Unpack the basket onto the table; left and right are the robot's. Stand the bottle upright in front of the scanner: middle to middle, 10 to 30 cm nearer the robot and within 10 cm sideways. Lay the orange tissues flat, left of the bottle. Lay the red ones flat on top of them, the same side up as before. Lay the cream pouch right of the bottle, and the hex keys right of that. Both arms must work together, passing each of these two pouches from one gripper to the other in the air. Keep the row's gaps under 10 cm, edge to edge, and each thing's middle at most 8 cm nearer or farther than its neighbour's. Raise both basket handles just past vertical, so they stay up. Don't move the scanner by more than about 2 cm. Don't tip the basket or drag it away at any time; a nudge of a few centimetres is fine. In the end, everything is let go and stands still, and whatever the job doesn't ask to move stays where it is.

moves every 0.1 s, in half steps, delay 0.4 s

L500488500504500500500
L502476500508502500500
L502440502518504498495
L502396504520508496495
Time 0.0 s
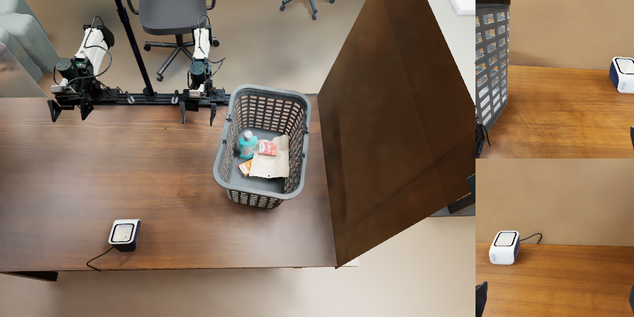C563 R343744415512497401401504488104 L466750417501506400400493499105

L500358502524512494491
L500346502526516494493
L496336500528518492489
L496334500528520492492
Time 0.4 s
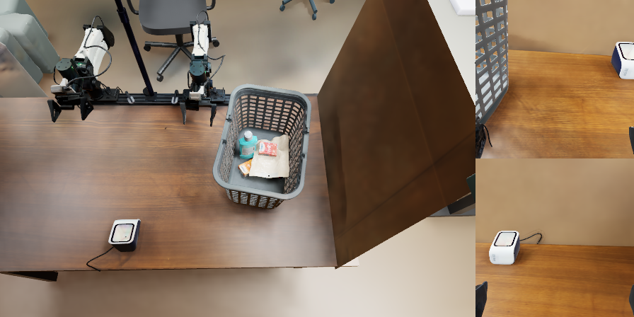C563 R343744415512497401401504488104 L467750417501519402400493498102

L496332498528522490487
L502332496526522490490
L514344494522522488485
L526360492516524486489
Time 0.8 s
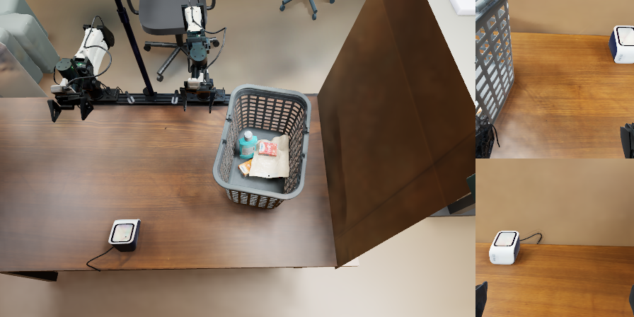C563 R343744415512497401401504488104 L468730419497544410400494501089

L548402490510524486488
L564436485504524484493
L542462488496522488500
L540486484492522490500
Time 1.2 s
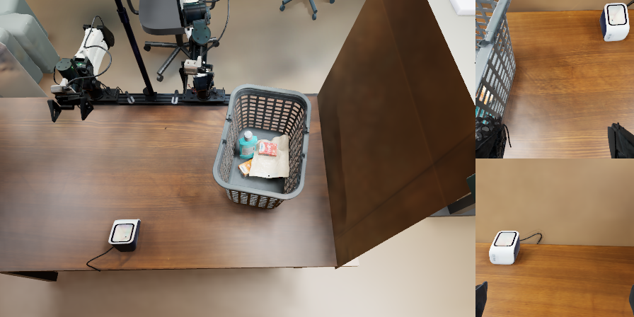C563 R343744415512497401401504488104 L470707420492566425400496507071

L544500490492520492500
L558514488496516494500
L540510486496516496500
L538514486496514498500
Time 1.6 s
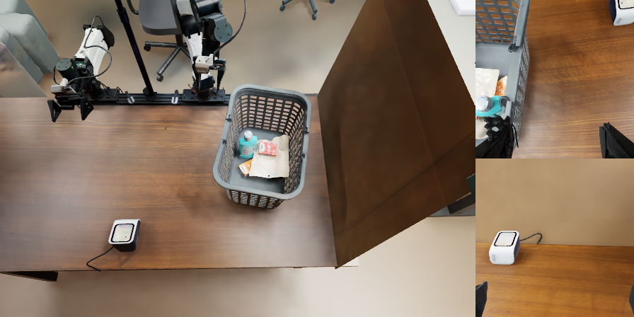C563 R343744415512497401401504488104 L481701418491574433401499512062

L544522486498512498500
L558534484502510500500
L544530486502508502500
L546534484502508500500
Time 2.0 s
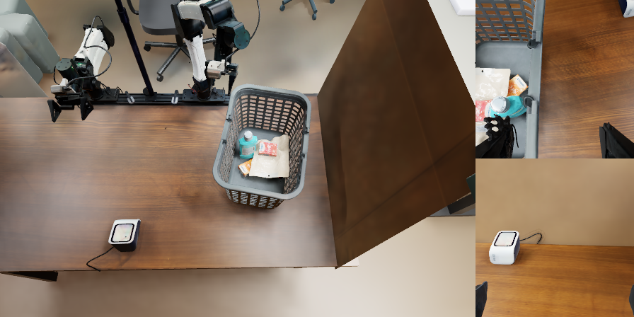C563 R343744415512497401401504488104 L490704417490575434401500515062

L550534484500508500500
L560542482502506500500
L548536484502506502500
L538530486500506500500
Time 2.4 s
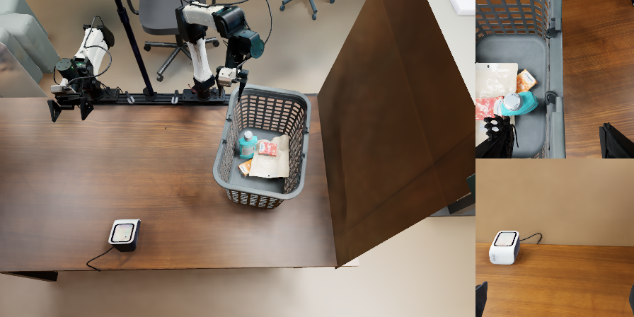C563 R343744415512497401401504488104 L499710415488578438402500518062

L534524488498504498500
L534524488500502500500
L530524490
L528520492
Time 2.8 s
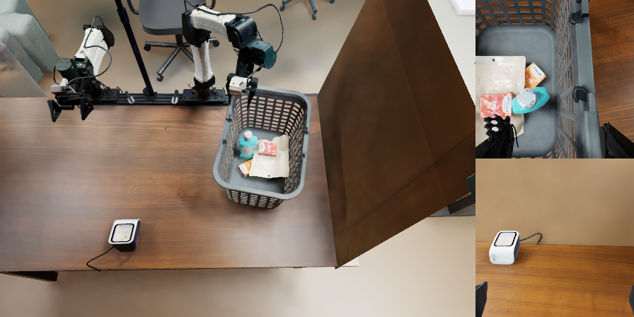C563 R343744415512497401401504488104 L507717413487580441402499520062

L524514494500502498500
L522512496
L522512494
L524510496
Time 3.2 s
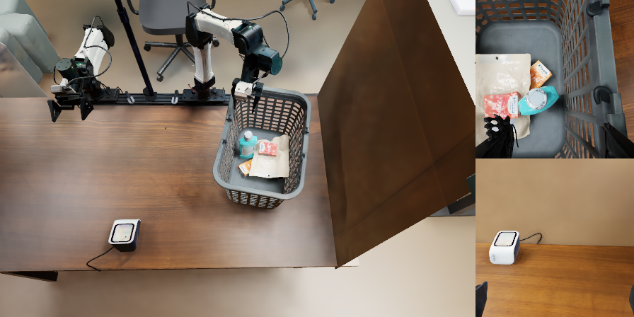C563 R343744415512497401401504488104 L512721411486581443402499521062

L524512496
L520510496500498500500
L514510498
L512506498
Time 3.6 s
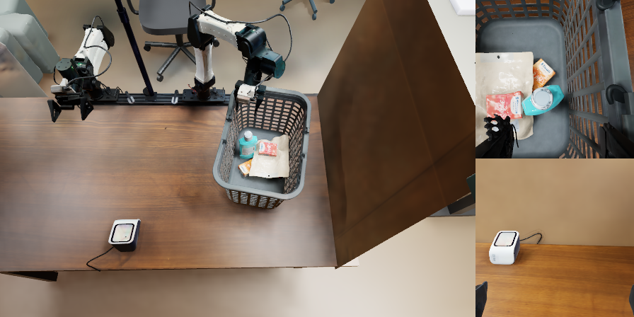C563 R343744415512497401401504488104 L513723411486581443403498522062

L510502500
L510502500
L510502500
L508502500
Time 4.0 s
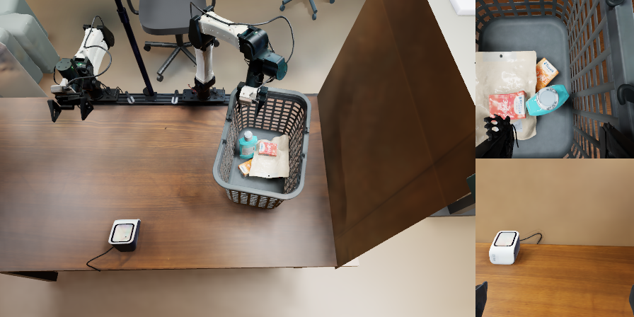C563 R343744415512497401401504488104 L515725410486581444403499522062

L506500498
hold
hold
hold
hold
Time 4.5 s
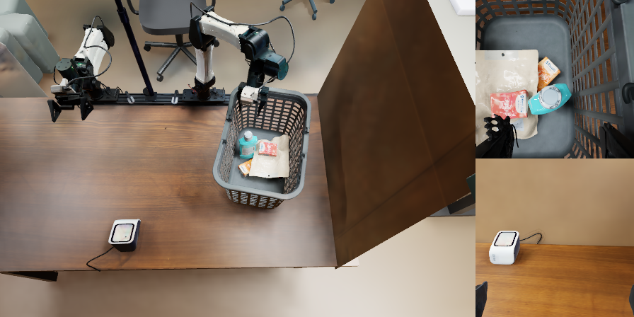C563 R343744415512497401401504488104 L516725410487582444402499521062

hold
L500508496
L500522494
L496552492
L492572492
L486552498
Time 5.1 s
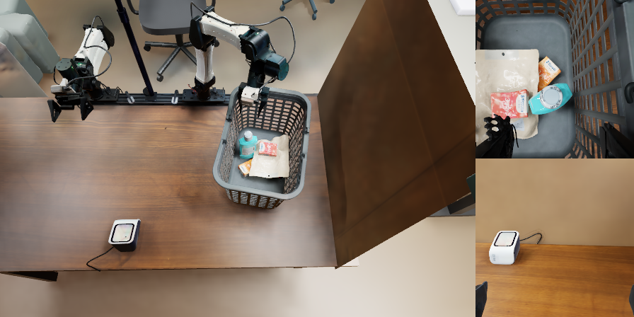C563 R343744415512497401401504488104 L516725410487582444402499521062

L482548496
L484550488
L480550492
L476548488
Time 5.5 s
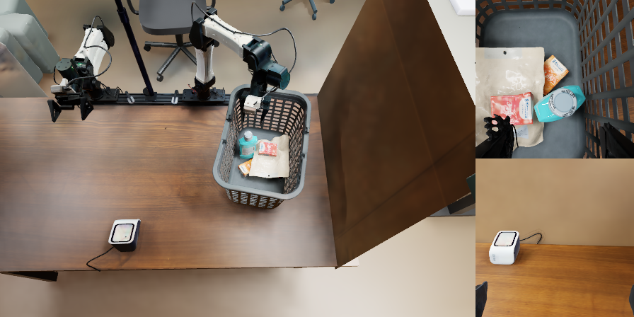C563 R343744415512497401401504488104 L519735408487582444402499521062

L476544482
L476538482
L476532484
L480520488
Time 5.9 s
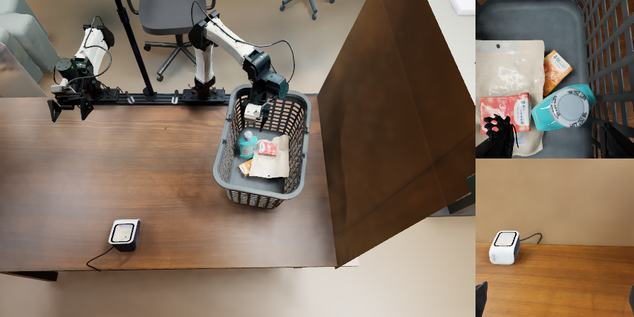C563 R343744415512497401401504488104 L520744407487581443402500521062

L482516492
L484514496
L486510498
L486508498504500502460
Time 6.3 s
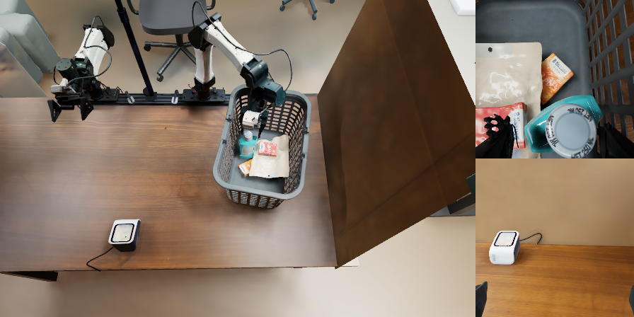C563 R343744415512497401401504488104 L518751403487580442402500522062

L486508500504500502460
L486508500504500502460
L486508500504500502468
L488508500504500502468
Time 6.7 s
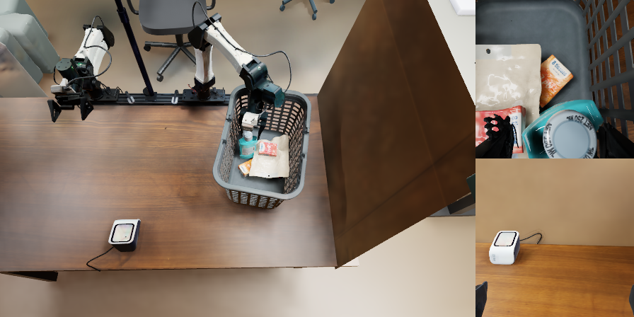C563 R343744415512497401401504488104 L518752403487580442402500521052

L490508502504500502468
L490498504
L492490504
L494466502
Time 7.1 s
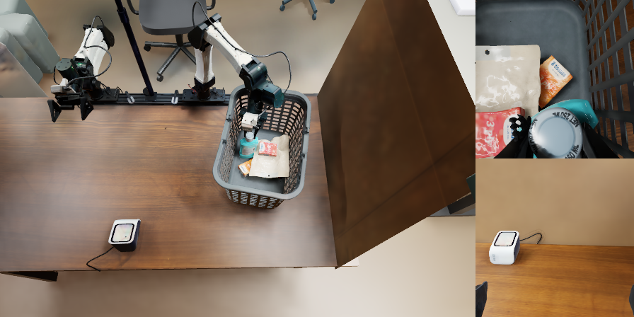C563 R343744415512497401401504488104 L518752402487580442402500521034

L496440500
L502404490490500496490
L516370472476502488490
L514388472474502490490
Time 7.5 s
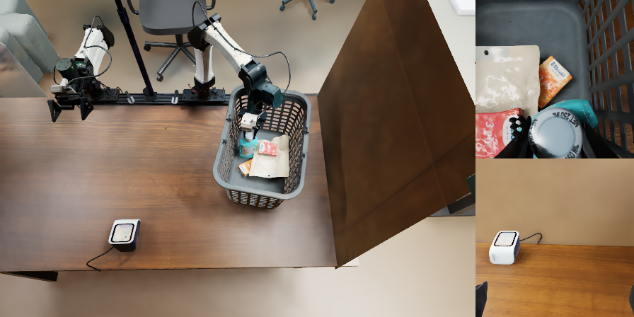C563 R343744415512497401401504488104 L517752403487581443402500522034

L510418476476504492490
L502446482482504496490
L502452484484504496490
L502452486484504496490
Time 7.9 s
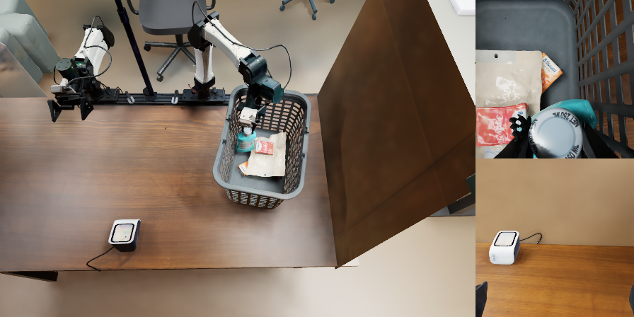C563 R343744415512497401401504488104 L515745404486583446402497521034

L502452486484504496490
L502458488486504496490
L500470492490502496490
L500482496494502498490
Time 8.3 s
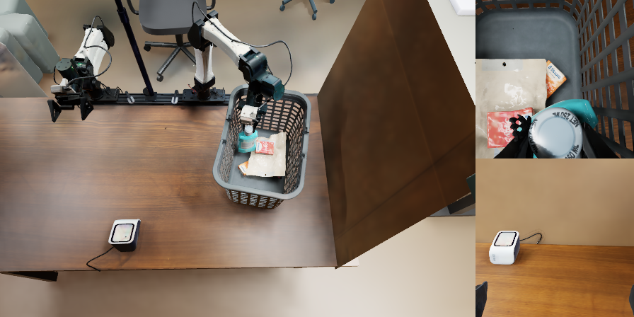C563 R343744415512497401401504488104 L516741403487581443402499521034

L500490500
L500490500
L500494502
L500494502
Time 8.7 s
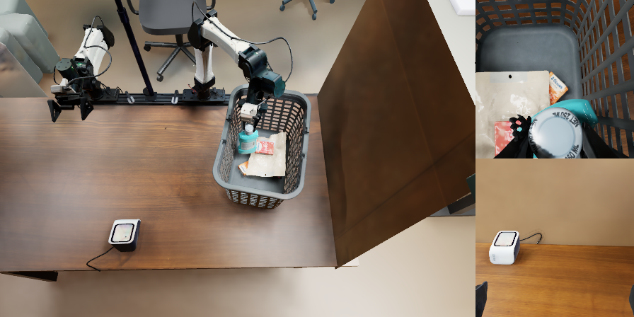C563 R343744415512497401401504488104 L516737401487579439402501522034

L500496502
hold
hold
hold
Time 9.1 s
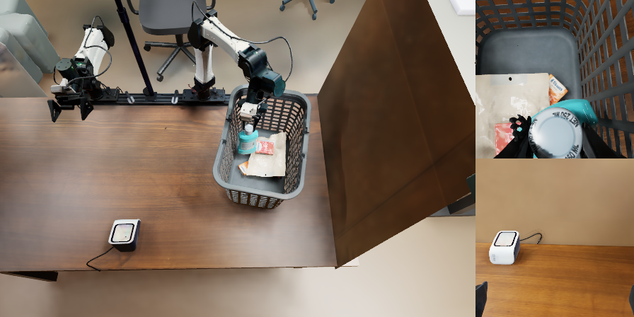C563 R343744415512497401401504488104 L516736401487578439403501523034

hold
L500456492488500496490
L498410482474502492490
L492370474460504490490
L484354472452506492490
L474360474452508496490
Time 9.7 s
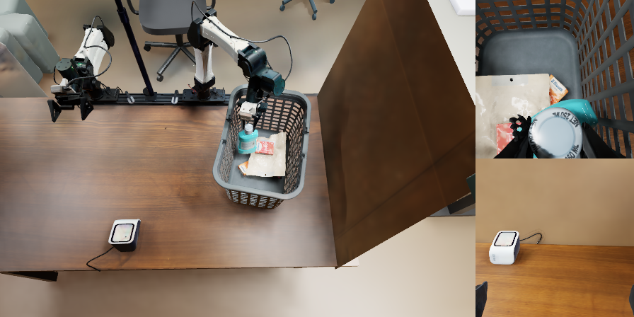C563 R343744415512497401401504488104 L516735401487577438403502523034

L470366472450508498490
L458376476452510500490
L444382480452514502490
L422394485456520506490
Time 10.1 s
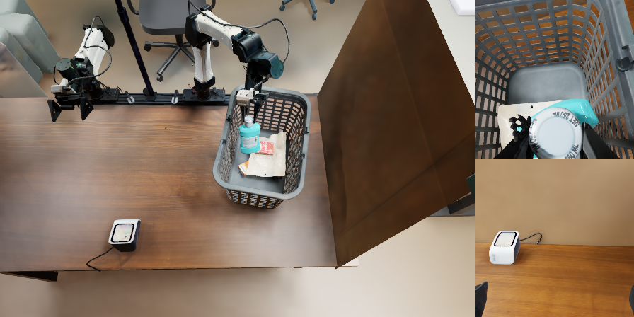C563 R343744415512497401401504488104 L515715397491565424404515524034

L402410485460524508490
L394452487476526514490
L400490489490524518490
L416514485500520518490
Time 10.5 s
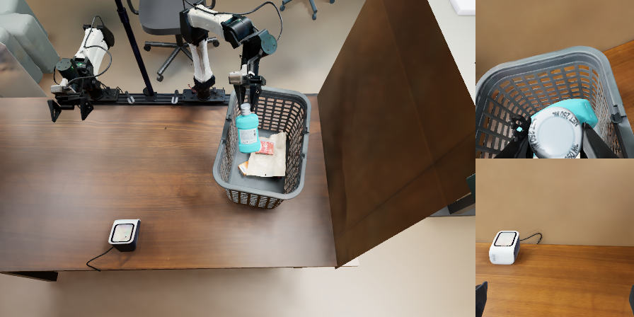C563 R343744415512497401401504488104 L511694394491541409407528522034

L424530481506516516490
L424540479512514512490
L424544479514512510490
L456540480512504506490
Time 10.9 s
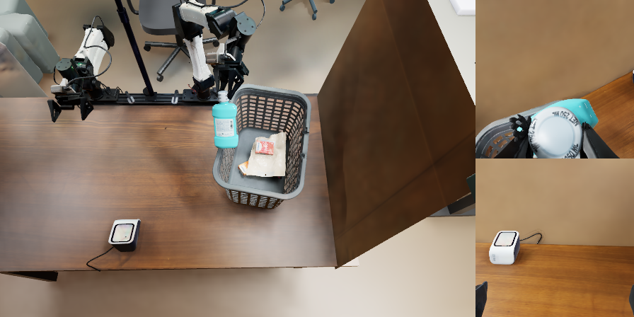C563 R343744415512497401401504488104 L493680393478524406411534530034

L462550478516500504490
L458560474520498502490
L444568472522500502490
L464560476520496502490
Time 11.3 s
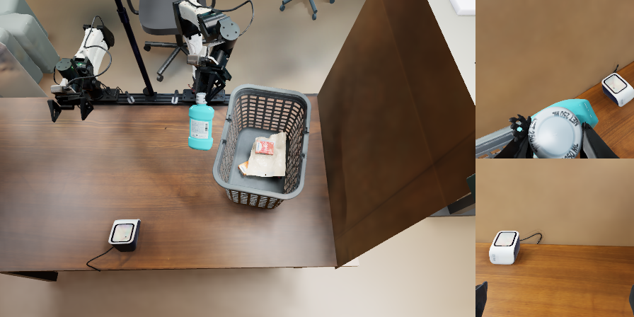C563 R343744415512497401401504488104 L477681392464524410414530542034

L468564476520494502490
L462570474522494500490
L448580470524496498490
L468566472520494498490
